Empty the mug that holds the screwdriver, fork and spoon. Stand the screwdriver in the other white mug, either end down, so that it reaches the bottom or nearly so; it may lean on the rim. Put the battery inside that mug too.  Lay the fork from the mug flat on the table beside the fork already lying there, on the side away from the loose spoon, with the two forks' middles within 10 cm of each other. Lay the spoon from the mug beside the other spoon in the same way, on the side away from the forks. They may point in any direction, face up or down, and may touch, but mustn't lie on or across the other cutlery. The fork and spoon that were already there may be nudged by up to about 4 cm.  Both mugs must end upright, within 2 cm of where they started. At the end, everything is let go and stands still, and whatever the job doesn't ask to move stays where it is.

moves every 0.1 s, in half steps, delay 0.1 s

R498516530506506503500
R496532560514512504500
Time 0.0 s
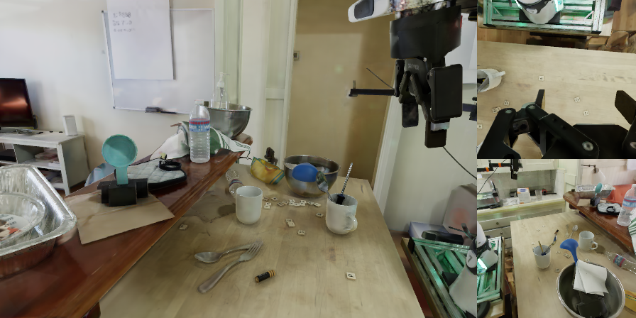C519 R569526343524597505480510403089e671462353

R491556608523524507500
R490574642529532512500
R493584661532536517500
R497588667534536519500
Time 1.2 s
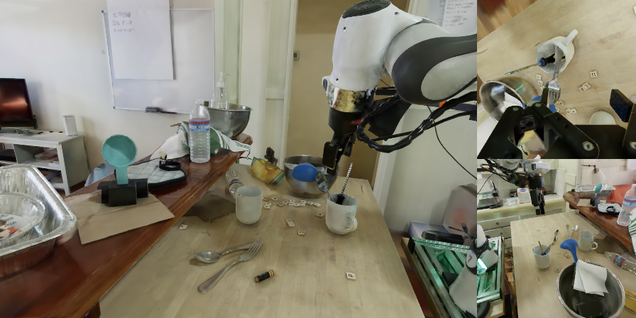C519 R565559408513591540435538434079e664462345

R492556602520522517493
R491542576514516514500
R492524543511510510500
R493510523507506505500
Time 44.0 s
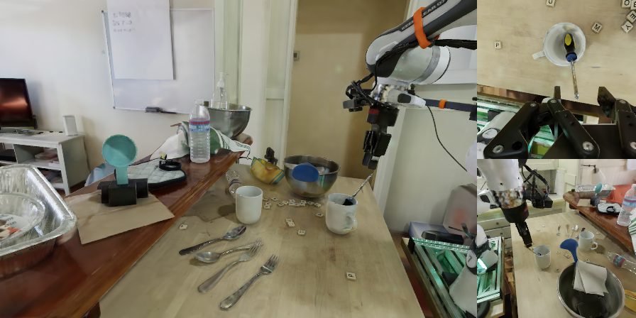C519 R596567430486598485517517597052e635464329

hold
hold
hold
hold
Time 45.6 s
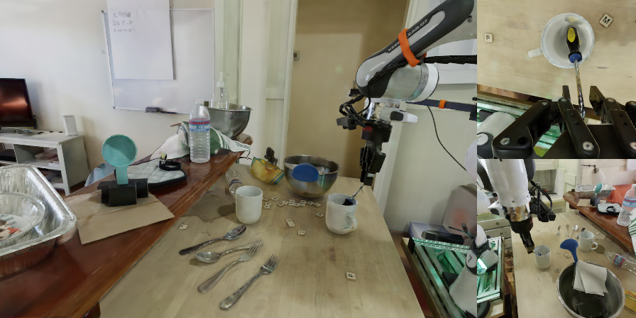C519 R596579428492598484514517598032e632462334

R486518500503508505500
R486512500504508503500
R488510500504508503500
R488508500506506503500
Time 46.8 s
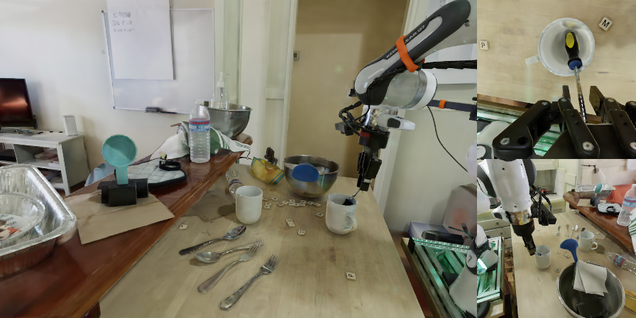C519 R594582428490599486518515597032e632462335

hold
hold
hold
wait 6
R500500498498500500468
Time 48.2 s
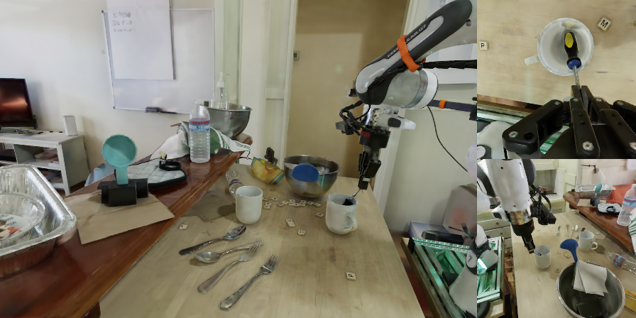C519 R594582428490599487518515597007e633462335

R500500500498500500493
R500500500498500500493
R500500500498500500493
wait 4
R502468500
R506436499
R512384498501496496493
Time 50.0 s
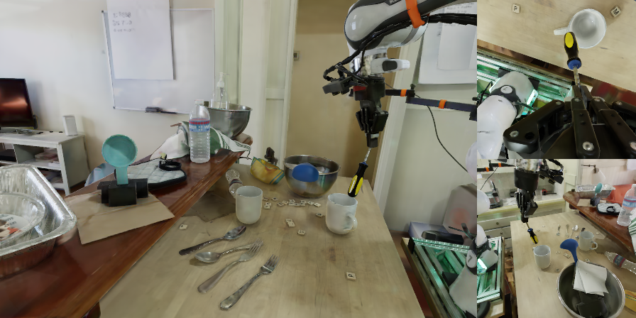C519 R589549422519597488497513599007e633467325

R325492536545444523493
R319498535549444523493
R316504528551444523493
R313514520552448516493
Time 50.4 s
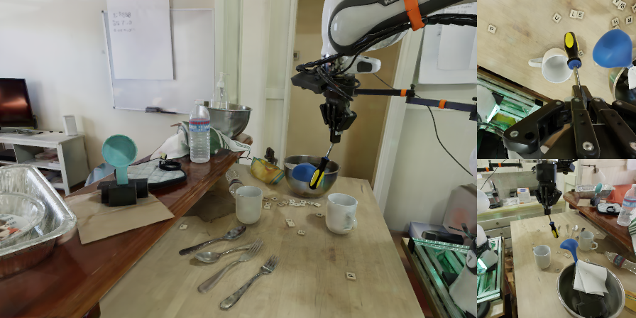C519 R564547426511598515471489595007e634466324

R314522512553450510493e466498513
R333528509550458503493e451498517
R349528509546466501493
R379522511536474499493
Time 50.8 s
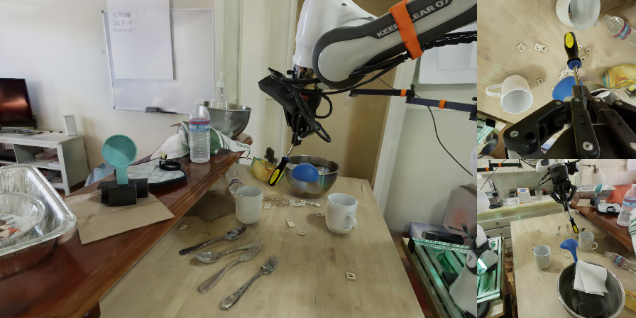C519 R537551426499590543449462578007e629467325

R403516513529480498493
R436508511518488501493
R456502510512492502493
R471498506508494503493
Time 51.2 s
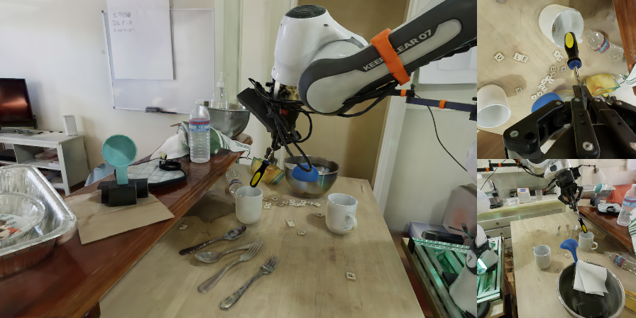C519 R528553427498586552444456570007e624468326

R477498505506494503493
R479500503506496503493
R479500503506496503493
R484500502504496503493
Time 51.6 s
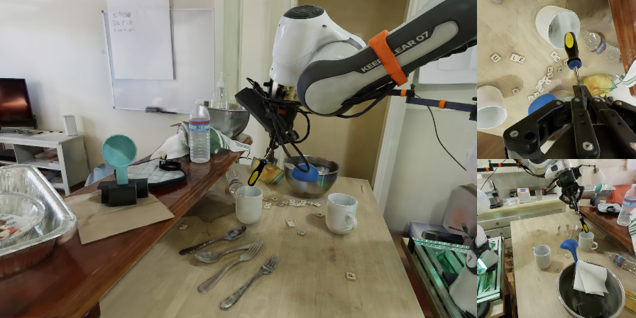C519 R526553428497585553444455569007e623468326

R488500500
R494500501
hold
hold
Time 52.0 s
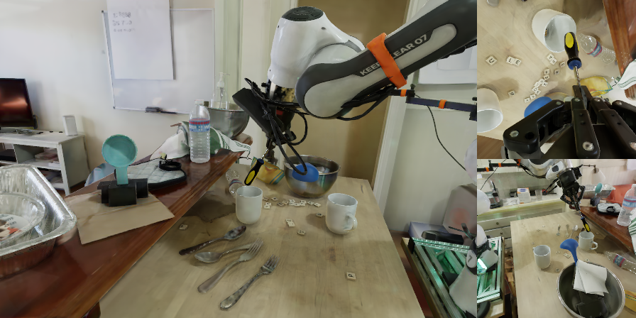C519 R525553428496584554443454568007e622468326

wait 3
R500526500502500500493
R498552500
R498588502504500501493
R501614504504502499493
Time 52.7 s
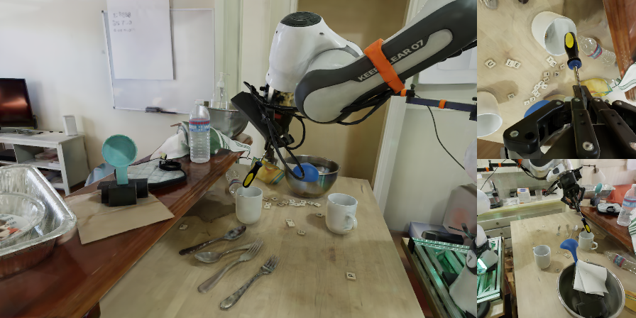C519 R523558428495584554443453567007e619468327

R503620507
R503614508
R503584508
R505558509
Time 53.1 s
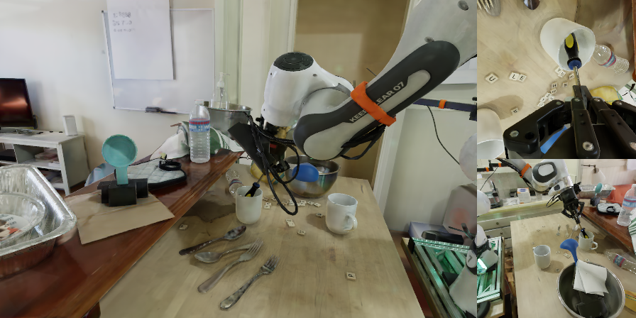C519 R522573428496583555443452567007e612470329

R505536505
R506524503
R506516501
R506510501
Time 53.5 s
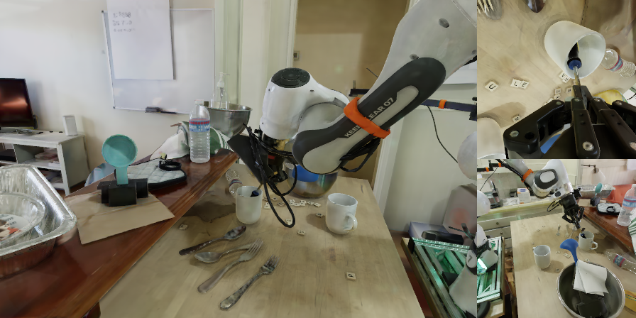C519 R522579429496583555443452567007e608471330

R508506503
R508506503
R508506503
R508506501
R508504501
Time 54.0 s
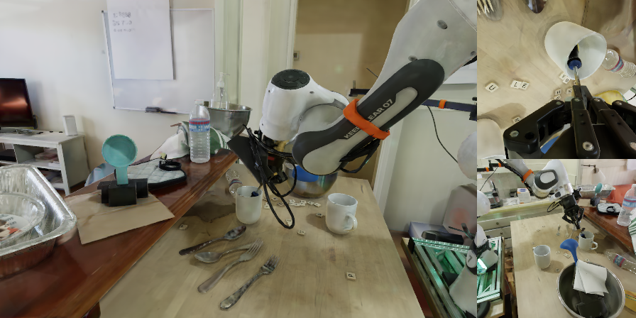C519 R522579429496583555443452567007e608471330

R506504501
R504502501
hold
hold
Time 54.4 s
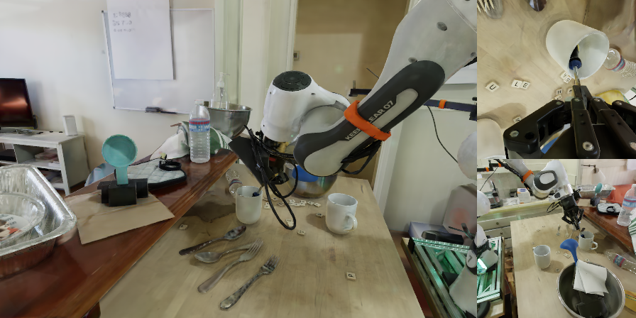C519 R523580429496583555443452567007e608471330

R500498500502500500524
R500498500502500500524
R500498500502500500523
R502498500502500500513
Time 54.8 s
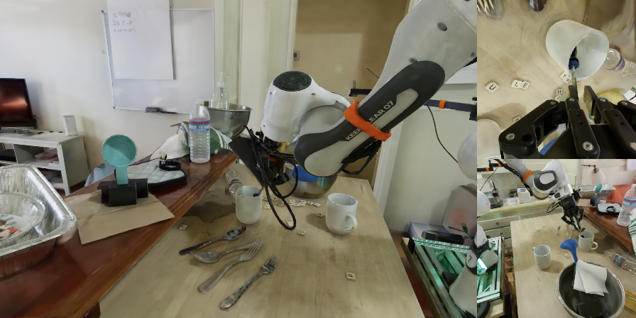C519 R523580429496583556444452567022e608471330

R502500500
hold
hold
hold
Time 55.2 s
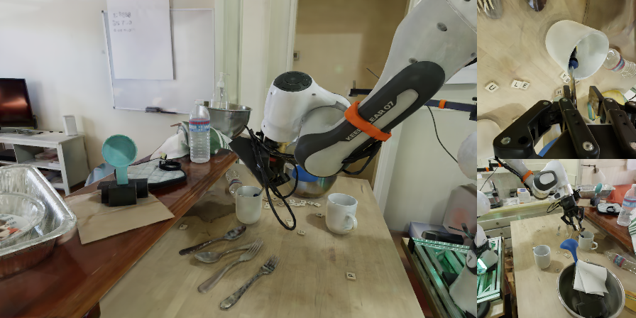C519 R523580429496583556444452567030e608471330

hold
hold
hold
hold
R502480488498500500512
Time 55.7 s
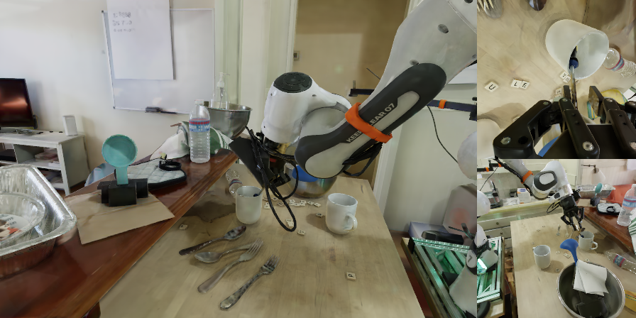C519 R523580429496582556443451567030e608471329

R501462476498500500512
R508434461498500500529
R516414448498500498520
R521410448499502496532
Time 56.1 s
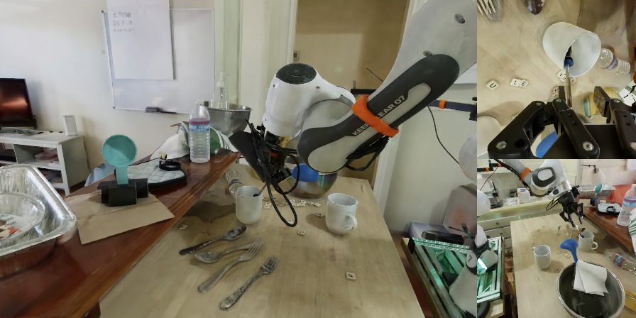C519 R522572425494582557444450566052e614470327

R527416455497500495523
R527436469497500495519
R525452479497500493509
R524476487495500493500
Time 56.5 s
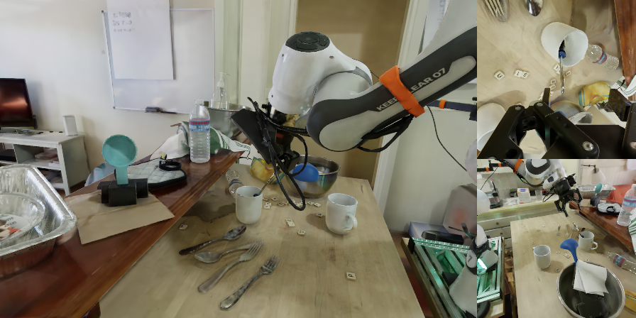C519 R523561420493581558445448565078e623470323

R521492493493500493500
R519500497493500493500
R517506496493500493500
R517506496493500493500
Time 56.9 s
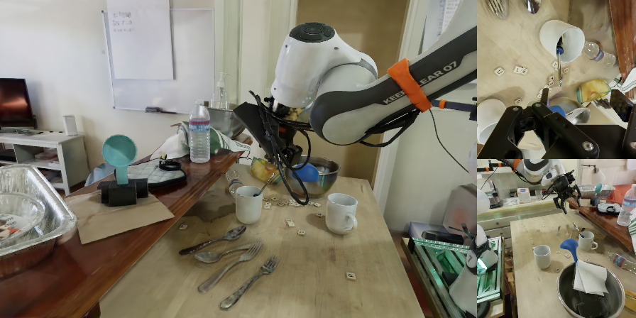C519 R524558419493581559445448565079e625470321

R515506496493500493500
R513504496495500495500
R507502497
hold
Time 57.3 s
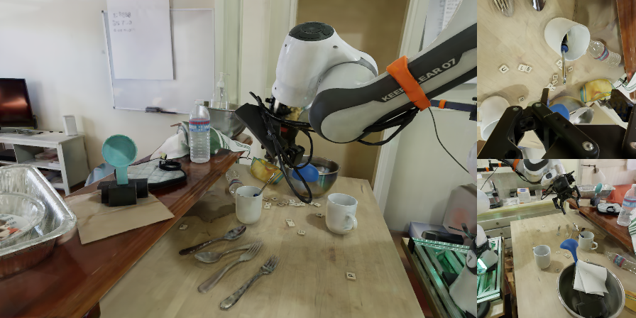C519 R526559419495582557444451567079e625470321

hold
hold
hold
hold
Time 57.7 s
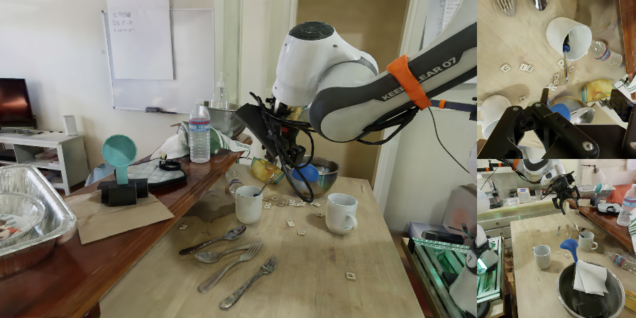C519 R526559418495583556443451567079e626470321

hold
hold
hold
hold
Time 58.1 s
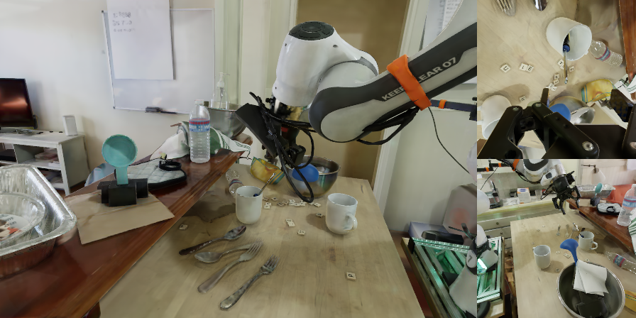C519 R526559418495583556443451567079e626470321

hold
hold
hold
hold
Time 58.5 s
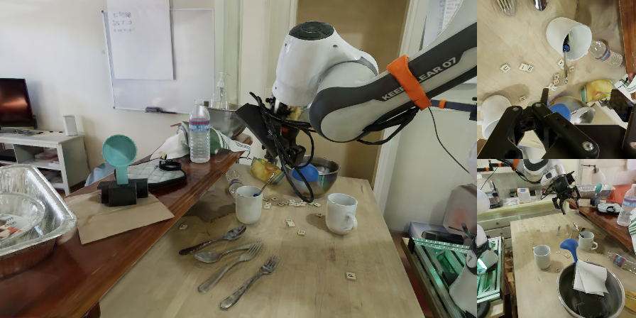C519 R526559418495583556443451567079e626470321

hold
hold
hold
hold
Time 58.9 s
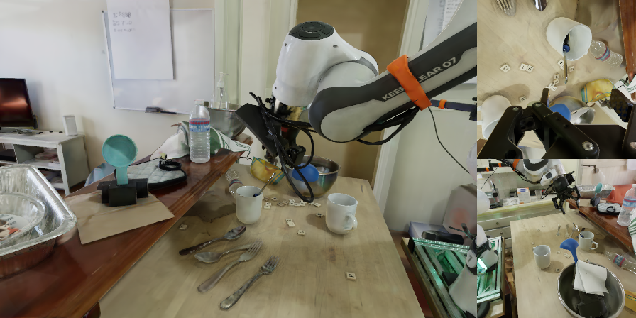C519 R526559418495583556443451567079e626470321

done
